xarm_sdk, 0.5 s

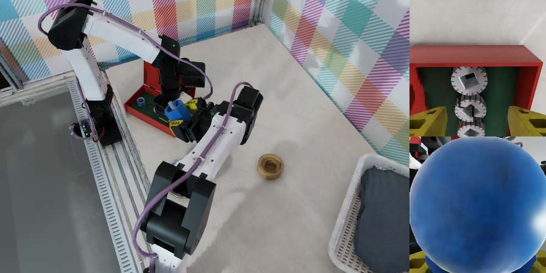R 192 56 230, -52 79 -33, -83 -56 -5, 50. L 214 203 64, -4 2 -100, -83 -55 2, 47. Camera 46 -413 865, 23 50 -83, 91 -42 0
right.set_servo_cartesian([191.6, 56.0, 230.0, -170.7, 70.4, -47.0])
right.set_gripper_position(457)
left.set_servo_cartesian([213.9, 202.7, 64.0, 179.0, 2.3, -56.4])
left.set_gripper_position(427)

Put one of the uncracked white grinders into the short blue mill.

right.set_servo_cartesian([191.5, 56.0, 230.1, -170.7, 70.4, -46.9])
right.set_gripper_position(351)
left.set_servo_cartesian([224.6, 197.7, 43.8, 180.6, -0.3, -56.3])
left.set_gripper_position(434)
